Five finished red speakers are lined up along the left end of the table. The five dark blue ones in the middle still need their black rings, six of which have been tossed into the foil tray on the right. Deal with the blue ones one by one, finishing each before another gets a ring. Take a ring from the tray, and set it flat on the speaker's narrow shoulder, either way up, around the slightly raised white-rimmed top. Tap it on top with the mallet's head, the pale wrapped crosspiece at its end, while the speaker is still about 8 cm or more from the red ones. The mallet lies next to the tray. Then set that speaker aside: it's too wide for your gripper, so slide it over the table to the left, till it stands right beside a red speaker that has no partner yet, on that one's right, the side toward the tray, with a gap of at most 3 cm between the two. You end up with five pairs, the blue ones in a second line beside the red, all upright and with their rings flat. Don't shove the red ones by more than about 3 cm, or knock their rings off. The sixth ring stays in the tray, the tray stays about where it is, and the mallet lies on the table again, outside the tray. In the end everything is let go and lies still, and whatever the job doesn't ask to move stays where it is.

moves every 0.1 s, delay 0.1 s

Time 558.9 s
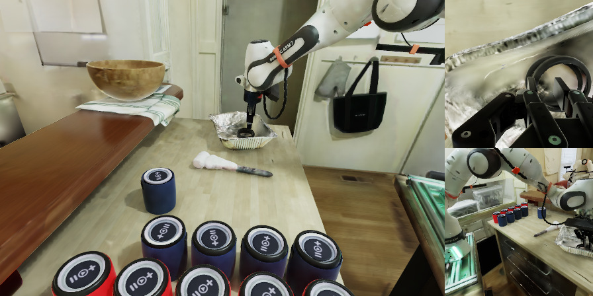C526 R532596497502598519481519404023e602484402

R490514512
R490515512
R490516512
R490514512
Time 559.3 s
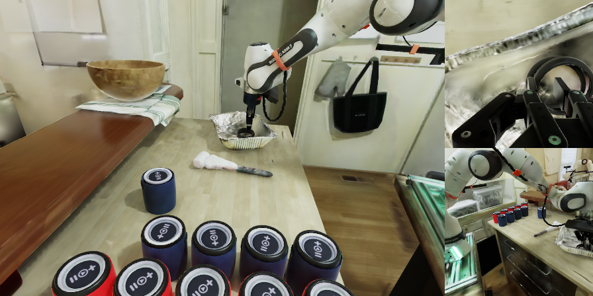C526 R532598498502598519481519404023e602485403

R490512511
R490509511
R491508510
R491507510
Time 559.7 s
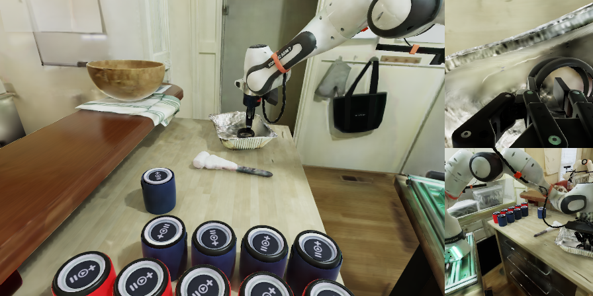C526 R532599498502598519481519404023e602487403

R491507510
R492506509
R493503508
R494500506
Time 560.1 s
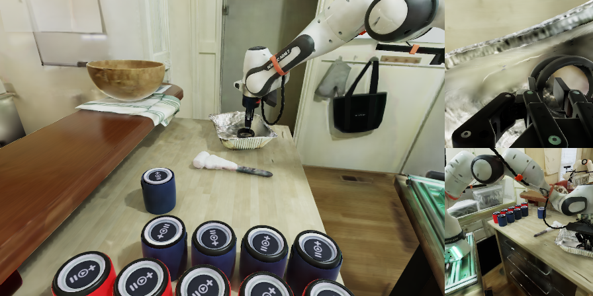C526 R531602500501598519481519404023e601489404

R496498503
R498497500
R500497498
R501498497
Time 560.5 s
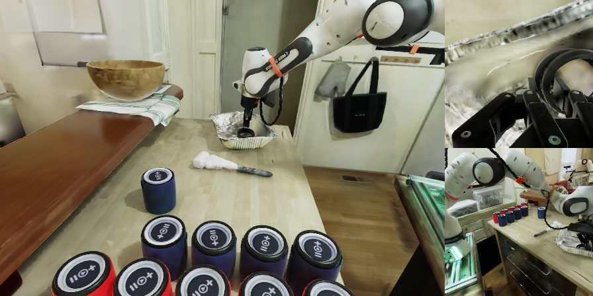C526 R529601501500598520482520404023e601491405

R502499497
R502499497
R502499497
R502499497
R502499497
R502499497
R502499497
R502499497
R502499497
R503499497
R502499498
R502498498
R501498499
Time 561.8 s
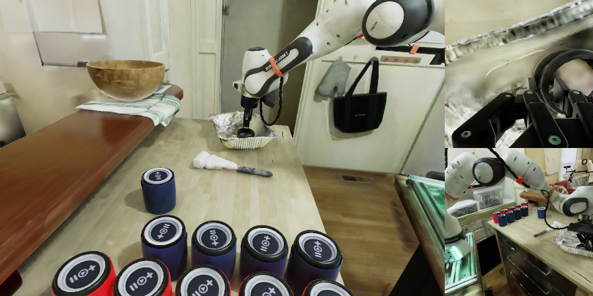C526 R530602501500598520481519404023e601491405

R501498499500500500478
R501499499500500500478
R501500499500500500482
R500500500500500500492
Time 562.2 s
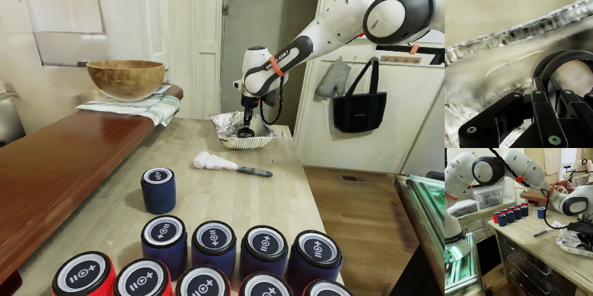C526 R530601501500598520481519404005e601490404

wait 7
R500493500
R501485499
R503475496
R506468493
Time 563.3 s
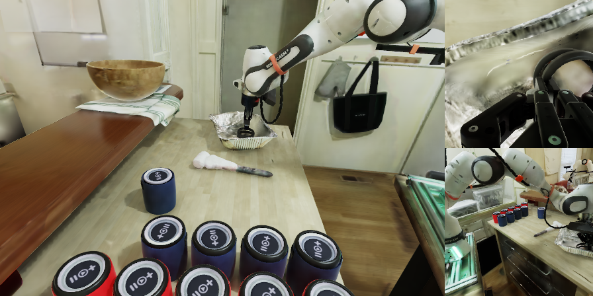C526 R530598501500598520481520404005e602488404

R510457488
R513450484
R513453482
R513459482
